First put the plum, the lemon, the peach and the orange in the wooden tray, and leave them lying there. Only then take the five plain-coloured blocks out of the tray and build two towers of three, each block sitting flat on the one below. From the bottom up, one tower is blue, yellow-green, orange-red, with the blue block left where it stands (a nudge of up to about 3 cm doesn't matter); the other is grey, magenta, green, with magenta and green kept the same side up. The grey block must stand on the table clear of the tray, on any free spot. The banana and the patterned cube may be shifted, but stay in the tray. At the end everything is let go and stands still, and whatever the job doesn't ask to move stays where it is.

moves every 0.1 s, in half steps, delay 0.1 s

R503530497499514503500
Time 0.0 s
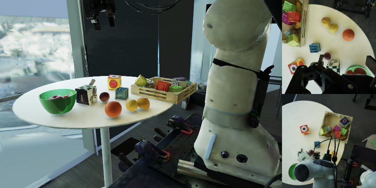C518 R466499429515598514457519412087e557415355

R507560491498526505500
R512604485497544510500
R515634482497558514500
R519652482495566517500
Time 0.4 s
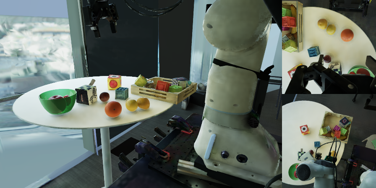C518 R467507427515598511445518418087e556415356

R521660482495572517500
R520660484495574517500
R516660486495574517500
R513650489495570517500
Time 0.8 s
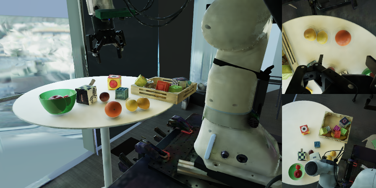C518 R469531425510599505420511441087e552415359

R510642492497568514500
R505618496496558512500
R502600499498550511500
R498576501497540510500
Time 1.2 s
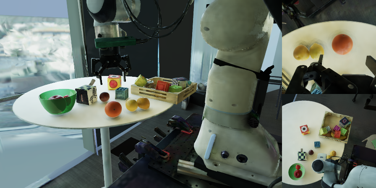C518 R471552423504600501405504469087e545416365

R499560503498534507500
R499536503498524505500
R499518503500514504500
R499506503499508503500
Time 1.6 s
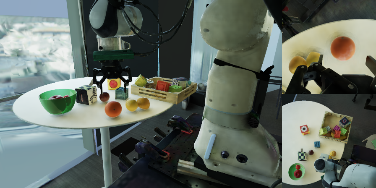C518 R470561423501600500402501482087e540418370

R501500502501506502500
R501498502501506502500
R501498502501506502500
hold
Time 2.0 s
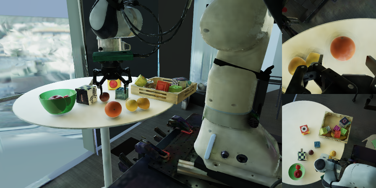C518 R470562423501600500401501484087e539418371

hold
hold
hold
hold
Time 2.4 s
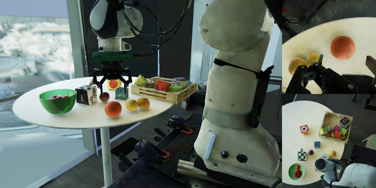C518 R470562423500600500401500486087e539418371

hold
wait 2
R499520498
R497540497
R497560497
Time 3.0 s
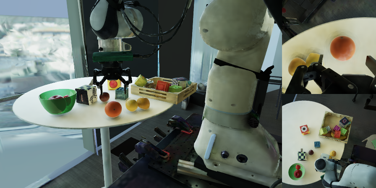C518 R470562423500600500401500486087e539418371

R497572497
R496572500499500498500
R494556502
R495546504
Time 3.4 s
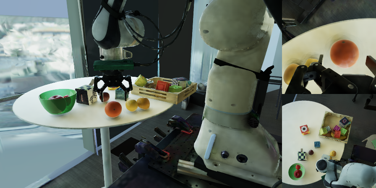C518 R471570422499600500401499487087e535420375

R494538507
R494534507
R495534508
R495532508501498497500
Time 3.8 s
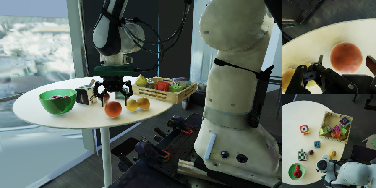C518 R471575422499600500401499488087e531421378

R493532509
R493532509
R493530511
R493524511
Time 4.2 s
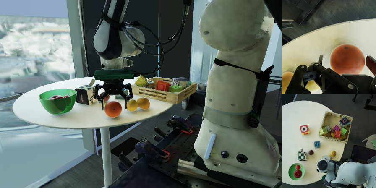C518 R471577421498600500401498488087e529423380

R493518511
R493514511
R493512511
R495510510
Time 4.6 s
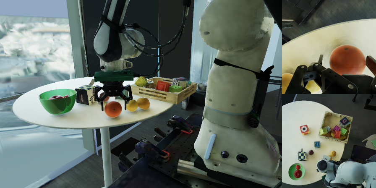C518 R470579422499600500401499488087e528423381

R498510507
R499506503
hold
hold
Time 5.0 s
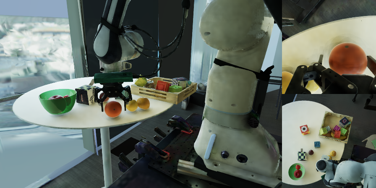C518 R470580423500600500401500487087e527424382

R501496497
R502496499
R504496499
R504496499
R502496499
R502496499
R502496499
R502496499
R502496499
R502496499
R504496499
R504498499
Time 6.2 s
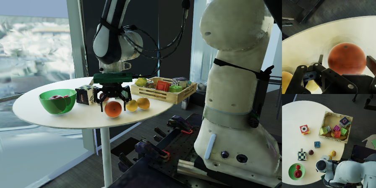C518 R469580423500600500401500487087e526424382

R504500499
R505500496
R505500496
R504500499
hold
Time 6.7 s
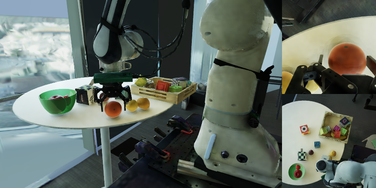C518 R470580423500600500401500487087e527424382

hold
hold
R500500500498500501460
R500500500498500501460
R500500500500500500460
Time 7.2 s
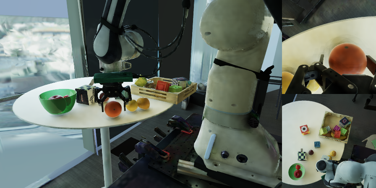C518 R470580423500600500401500487079e527424382

R500500500500500500460
R499502498498500501460
R499502498498500501460
R499502498498500501460
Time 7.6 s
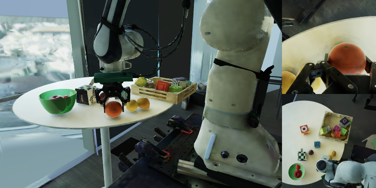C518 R470580423500600500401500487069e527424382

hold
hold
hold
hold
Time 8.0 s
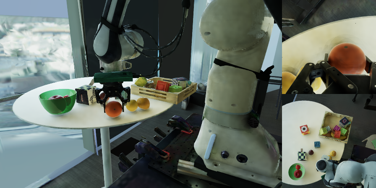C518 R470580423500600500401500488069e527424382

R501474504
R505446507500502500490
R517412530
R530386553
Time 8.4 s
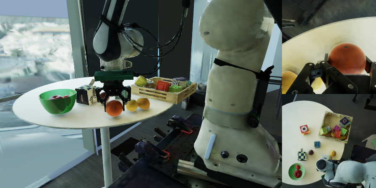C518 R471578423500600499401500488069e529423381

R555388586503504501490
R573402611
R588430627503504501490
R593454636503504501490
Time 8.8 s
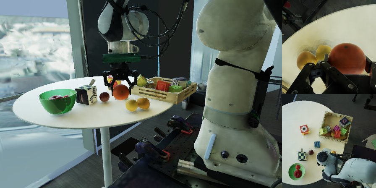C518 R479563435500600499401500489069e539419375

R592470639501504502490
R588478640500504500490
R585480643
R582484647500504500490
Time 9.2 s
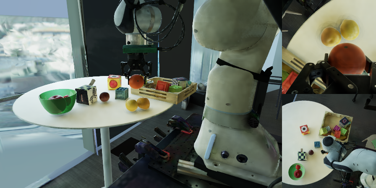C518 R495557454499600499400499492069e544418377

R583488649
R584490652501504497490
R585490654501504497490
R586492656
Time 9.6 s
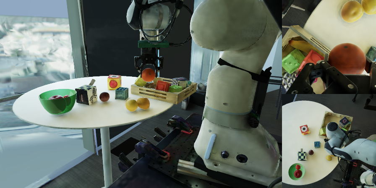C518 R509553474499600500400499494069e545420383

R586492658499504498490
R587492660
R588494662499504496490
R588494664
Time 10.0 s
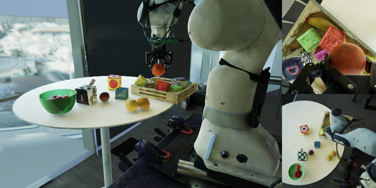C518 R524550494498600500400498496069e545424393

R588508662500504496490
R588520662
R574550643500504496490
R563572624
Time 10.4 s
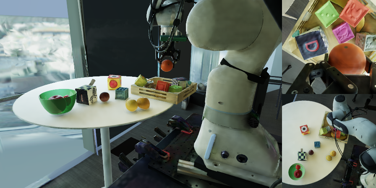C518 R538549513498600500400498498069e545431405

R540588592
R523590568500502494490
R507578548
R500566540
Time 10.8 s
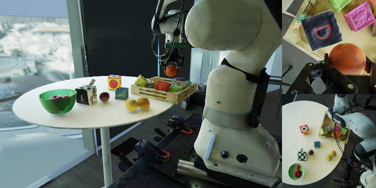C518 R545559523498600498400498500069e545440417

R499542537505500496490
R499524532506500498490
R500512530508500497490
R502506527508500497490
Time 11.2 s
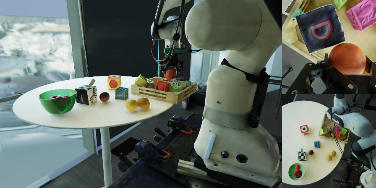C518 R545565525498600497400498500069e545444420

R501506525508500497490
R501506525506500498490
R501508521
R501508515
